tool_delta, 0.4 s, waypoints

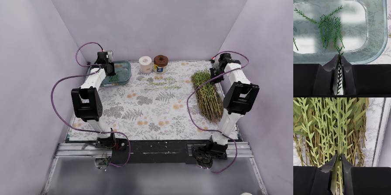R 459 757 577, 4 92 38, 100 -3 -3, 6. L -267 697 632, -2 69 72, 100 0 3, 5. Camera 850, -2 86 52, 100 3 0

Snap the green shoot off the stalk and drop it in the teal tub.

R496493525505501498494 L536430586501506499495
